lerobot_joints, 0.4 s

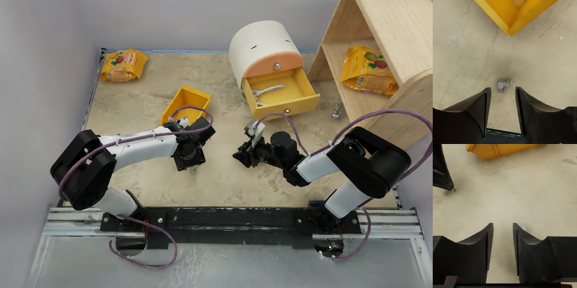R joints 42 92 16 55 -15 3, 232 -33 46, 49 79 -36, 81 -57 -15, 30. L joints -46 85 46 -41 -17 -65, 191 130 38, 34 8 -94, 33 -94 4, 40. Camera -168 31 879, 46 1 -89, 1 -100 -1
{"right_j1.pos": 42.3, "right_j2.pos": 91.7, "right_j3.pos": 15.9, "right_j4.pos": 54.6, "right_j5.pos": -14.6, "right_j6.pos": 3.0, "right_grip.pos": 33, "left_j1.pos": -46.4, "left_j2.pos": 84.8, "left_j3.pos": 46.5, "left_j4.pos": -40.6, "left_j5.pos": -17.4, "left_j6.pos": -65.1, "left_grip.pos": 45}

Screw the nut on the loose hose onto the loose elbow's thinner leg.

{"right_j1.pos": 40.9, "right_j2.pos": 92.2, "right_j3.pos": 16.1, "right_j4.pos": 54.5, "right_j5.pos": -14.2, "right_j6.pos": 3.1, "right_grip.pos": 34, "left_j1.pos": -46.5, "left_j2.pos": 87.1, "left_j3.pos": 46.3, "left_j4.pos": -39.6, "left_j5.pos": -17.4, "left_j6.pos": -67.3, "left_grip.pos": 46}
